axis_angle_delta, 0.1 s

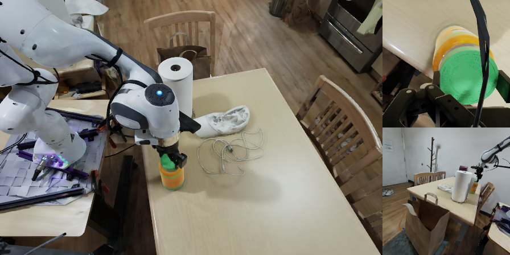R 470 -148 178, -1 0 -100, 78 -62 -1, 69. Camera 551 -534 938, -1 57 -82, 100 0 -1

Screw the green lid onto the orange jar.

position: -0.1 0.1 -0.4; rotation: 0.00 -0.02 -1.00 22.4; gripper: 2.9
